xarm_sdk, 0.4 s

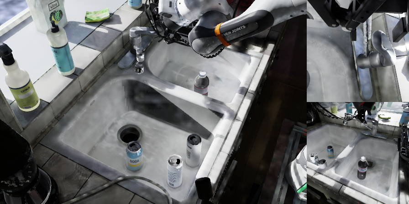R 687 -133 170, 62 -17 -77, 74 -19 64, 60. Camera 248 707 847, 31 -58 -75, -88 -47 0
arm.set_servo_cartesian([687.0, -133.5, 169.5, 140.1, 0.4, 75.5])
arm.set_gripper_position(584)

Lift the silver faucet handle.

arm.set_servo_cartesian([697.5, -139.4, 162.8, 140.2, -0.1, 74.6])
arm.set_gripper_position(582)
